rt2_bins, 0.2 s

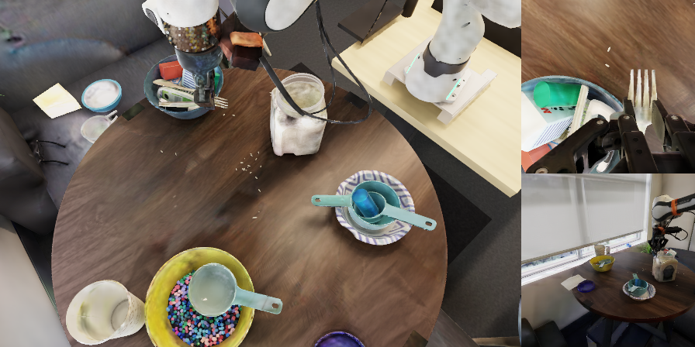R 672 -197 98, -1 -4 -100, 64 77 -4, 20. Camera 886 207 626, -30 -35 -89, -74 67 -1

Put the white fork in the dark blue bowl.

0 124 106 133 128 127 110 255
